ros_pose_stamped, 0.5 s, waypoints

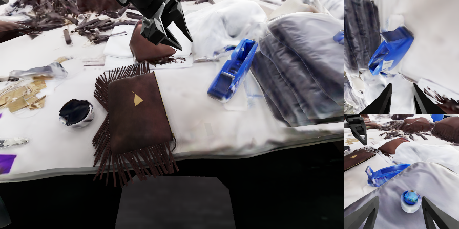R 510 -393 218, 51 80 -33, 84 -54 -1, 60. L 538 1 157, 3 -67 -74, -4 74 -67, 29. Base. Camera 218 23 336, 52 1 -86, 2 -100 0
right_pose: {position: {x: 0.5101, y: -0.3928, z: 0.2179}, orientation: {x: -0.717, y: -0.387, z: -0.507, w: 0.281}}
right_gripper: {position: 0.0596}
left_pose: {position: {x: 0.5377, y: 0.0005, z: 0.1567}, orientation: {x: -0.021, y: 0.933, z: -0.360, w: 0.005}}
left_gripper: {position: 0.0289}
base: {forward: 0.0000, left: 0.0000, turn_left: 0.000}

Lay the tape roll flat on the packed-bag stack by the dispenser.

right_pose: {position: {x: 0.4473, y: -0.3937, z: 0.2343}, orientation: {x: -0.717, y: -0.384, z: -0.508, w: 0.285}}
right_gripper: {position: 0.0601}
left_pose: {position: {x: 0.5377, y: 0.0004, z: 0.1567}, orientation: {x: -0.021, y: 0.933, z: -0.359, w: 0.006}}
left_gripper: {position: 0.0301}
